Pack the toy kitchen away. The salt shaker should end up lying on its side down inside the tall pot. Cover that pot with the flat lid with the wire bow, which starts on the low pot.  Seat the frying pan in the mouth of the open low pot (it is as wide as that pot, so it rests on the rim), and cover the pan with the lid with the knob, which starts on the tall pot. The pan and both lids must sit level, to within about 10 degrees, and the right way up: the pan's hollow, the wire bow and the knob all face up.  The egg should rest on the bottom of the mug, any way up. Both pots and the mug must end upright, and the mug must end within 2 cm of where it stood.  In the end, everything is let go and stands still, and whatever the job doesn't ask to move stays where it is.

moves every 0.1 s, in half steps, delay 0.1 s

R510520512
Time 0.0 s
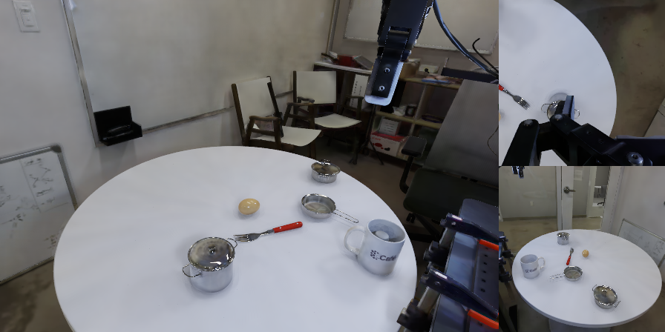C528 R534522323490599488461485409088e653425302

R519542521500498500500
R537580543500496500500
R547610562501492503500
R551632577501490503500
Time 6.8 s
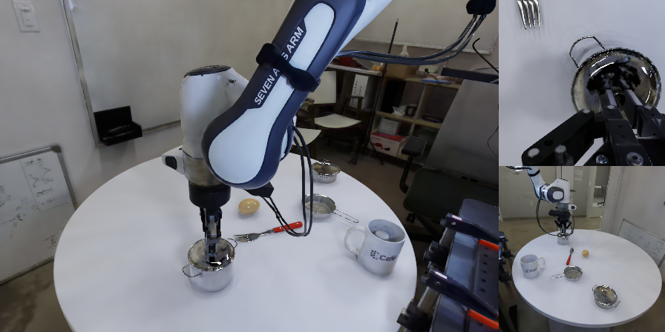C528 R486608359500600500522500402014e566460335

R500498500500500500486
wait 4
R519474498
R535452497
R547444526500492500490
R554446556500486500490
R583462589500478500490
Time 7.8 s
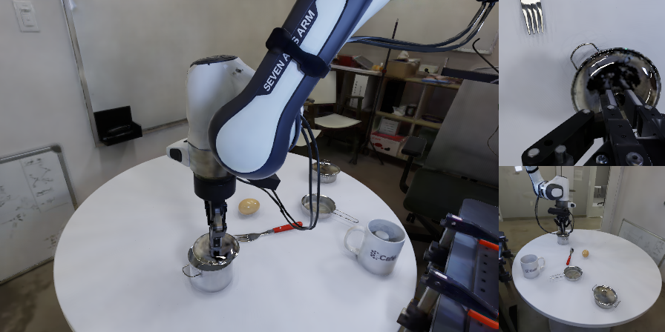C528 R490602361500600500525500403014e569456336

R608480606500474500490
R628496611500470500490
R634504608500470500490
R632506602500468500490
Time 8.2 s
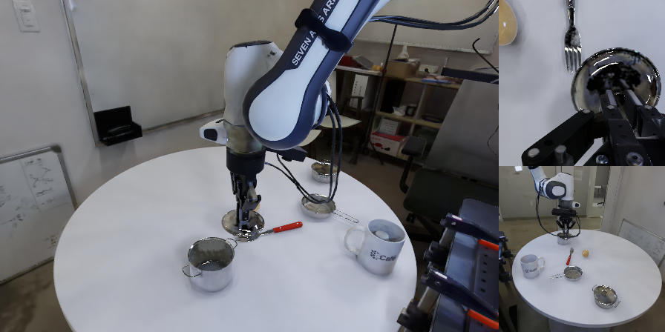C528 R507601380500600500538500407014e577451344

R627508600500468500490
R622508600500468500490
R620510600500468500490
R619512602499466502490
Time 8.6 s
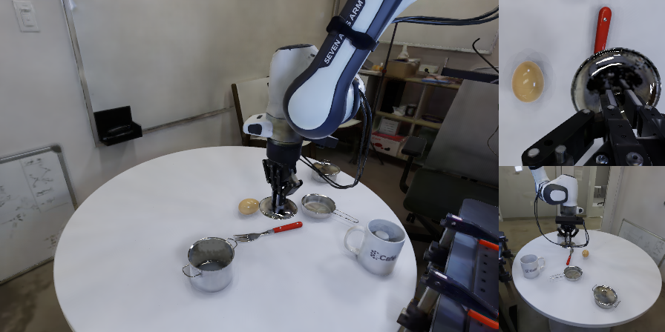C528 R528603396501600500552499415014e586449354

R618512604501466503490
R612512601501468503490
R609514600502470501490
R583514580500476500490
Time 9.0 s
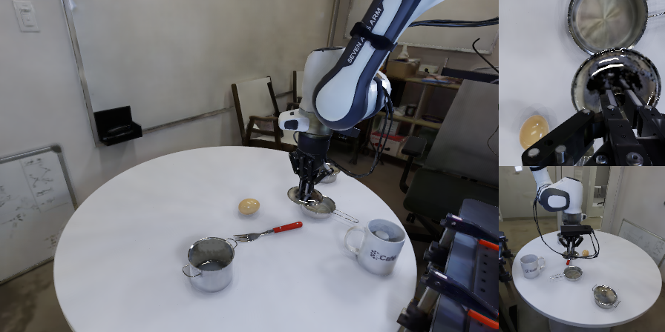C528 R547604413501600500566500424014e595449362

R559514561499480502490
R526514533499488502490
R503514517499492502490
R490514506
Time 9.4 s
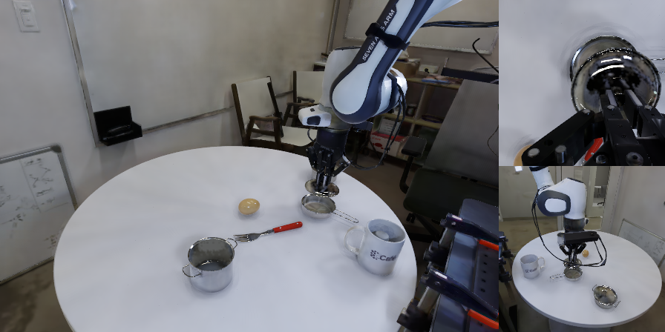C528 R556604420500600500571500430014e601449366

R485514504
R488514505
R494514508
R495514511
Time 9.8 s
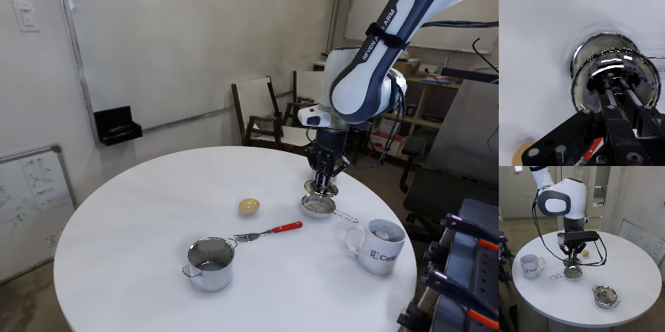C528 R555605419500600499572500431014e601449367

R495510511
R496508509
R499504506
R500500504
